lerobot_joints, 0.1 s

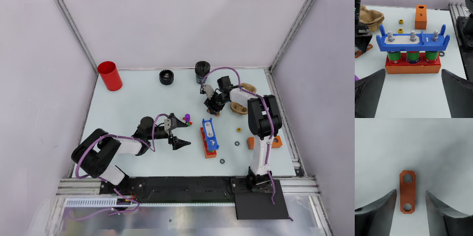R joints 14 120 81 -28 -20 -41, 426 -160 25, 27 42 -86, 86 -52 2, 46. L joints -37 87 22 61 47 3, 210 0 152, 11 -99 -4, -99 -11 1, 87. Camera -183 30 969, 51 1 -86, 0 -100 -2
{"right_j1.pos": 13.8, "right_j2.pos": 119.5, "right_j3.pos": 80.7, "right_j4.pos": -28.3, "right_j5.pos": -20.1, "right_j6.pos": -40.9, "right_grip.pos": 52, "left_j1.pos": -36.7, "left_j2.pos": 87.3, "left_j3.pos": 22.0, "left_j4.pos": 60.5, "left_j5.pos": 47.4, "left_j6.pos": 2.6, "left_grip.pos": 99}

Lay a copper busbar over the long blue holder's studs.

{"right_j1.pos": 14.0, "right_j2.pos": 119.9, "right_j3.pos": 79.7, "right_j4.pos": -27.8, "right_j5.pos": -19.9, "right_j6.pos": -40.4, "right_grip.pos": 53, "left_j1.pos": -36.7, "left_j2.pos": 87.3, "left_j3.pos": 22.0, "left_j4.pos": 60.5, "left_j5.pos": 47.4, "left_j6.pos": 2.6, "left_grip.pos": 100}
